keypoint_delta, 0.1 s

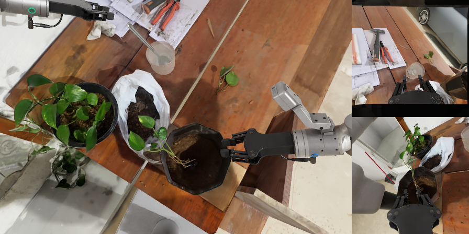R 114 527 86, -92 40 -1, 22 54 81, 26. L -182 499 437, 81 52 27, 50 -38 -78, 32. Camera 751, 0 96 29, 100 0 0

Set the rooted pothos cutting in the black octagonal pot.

done
